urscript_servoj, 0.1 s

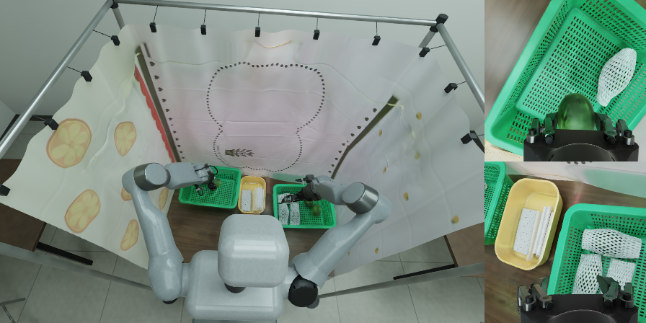R joints -106 -55 26 100 137 -24 -22, 448 -273 178, 11 36 -93, 25 -91 -33, 79. L joints -58 -70 128 -94 81 -22 -9, 547 155 160, 25 -11 -96, 87 47 17, 56. Camera -86 -4 1468, 52 0 -85, 3 -100 2
servoj([-1.8495, -0.9662, 0.4598, 1.7452, 2.3910, -0.4194, -0.3849]) # right
rq_move(31) # right
servoj([-1.0206, -1.2287, 2.2349, -1.6348, 1.4139, -0.3780, -0.1507]) # left
rq_move(95) # left

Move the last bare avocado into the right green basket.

servoj([-1.9910, -0.9659, 0.5422, 1.6105, 2.3308, -0.3947, -0.6621]) # right
rq_move(29) # right
servoj([-1.0720, -1.2433, 2.2568, -1.6941, 1.6545, -0.2945, -0.2169]) # left
rq_move(108) # left
